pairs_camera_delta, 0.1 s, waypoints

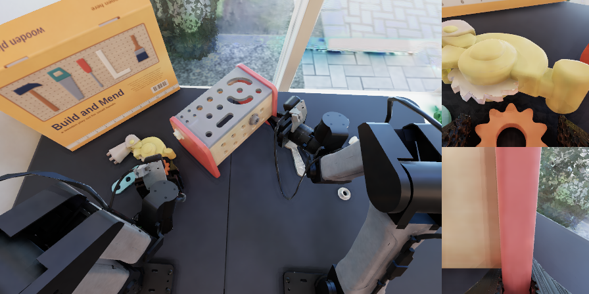R 143 -94 649, -68 -56 47, 71 -65 26, 13. L -174 58 630, -21 -62 76, 97 -24 7, 66. Camera 614, -3 -39 -92

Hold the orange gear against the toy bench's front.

R: position x=+1 y=+14 z=+13 rotation rx=-2.3 ry=+1.6 rz=-0.2 grip=-13 | L: position x=+2 y=+1 z=+2 rotation rx=-1.5 ry=+1.7 rz=+2.7 grip=-1
